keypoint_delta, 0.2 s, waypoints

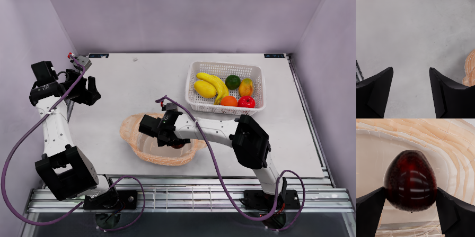R -26 853 427, 11 83 55, 99 -16 5, 73. L -338 693 545, 34 59 73, 91 0 -42, 58. Camera 933, -2 85 52, 100 2 0

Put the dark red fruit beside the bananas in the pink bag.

R507510507525490509478499502 L500499500504500499496500503
